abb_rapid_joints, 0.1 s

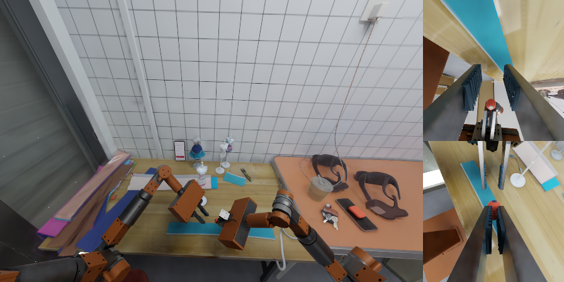R joints 131 -78 -130 -115 41 95 -3, 365 -47 130, 37 48 -79, 87 -48 12, 5. L joints -115 -99 121 -92 -49 103 -114, 407 26 84, -27 -61 -75, 90 -43 2, 28. Torso joints 141. Base. Camera 56 -1 739, 83 0 -56, 0 -100 2
T_ROB_R: MoveAbsJ [131.5,-77.6,-130.4,-114.9,41.2,95.0,-2.9], vmax, fine, tool0;
T_ROB_R: g_MoveTo 5.1;
T_ROB_L: MoveAbsJ [-114.8,-98.5,121.4,-91.6,-48.8,103.2,-113.9], vmax, fine, tool0;
T_ROB_L: g_MoveTo 27.7;
Set_torso [141.5];
Set_base [0.0,0.0,0.0];

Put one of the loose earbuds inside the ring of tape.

T_ROB_R: MoveAbsJ [131.3,-75.3,-127.0,-116.1,45.6,97.0,-2.1], vmax, fine, tool0;
T_ROB_R: g_MoveTo 0.0;
T_ROB_L: MoveAbsJ [-117.9,-93.9,121.3,-89.8,-51.7,105.3,-103.4], vmax, fine, tool0;
T_ROB_L: g_MoveTo 26.7;
